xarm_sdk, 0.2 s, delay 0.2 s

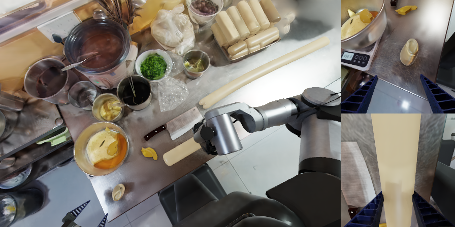R 206 -173 61, 0 -1 -100, -100 2 0, 52. L 189 316 80, 38 -62 -68, -91 -38 -16, 84. Camera 230 -40 772, 20 -12 -97, -51 -86 0
right.set_servo_cartesian([206.2, -173.1, 60.8, 179.8, -0.5, -90.9])
right.set_gripper_position(425)
left.set_servo_cartesian([189.3, 315.6, 80.0, -166.5, -45.2, -76.9])
left.set_gripper_position(692)

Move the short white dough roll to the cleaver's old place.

right.set_servo_cartesian([189.1, -62.8, 55.9, 179.8, -0.1, -90.6])
right.set_gripper_position(395)
left.set_servo_cartesian([189.2, 315.7, 79.9, -166.4, -45.2, -77.1])
left.set_gripper_position(697)
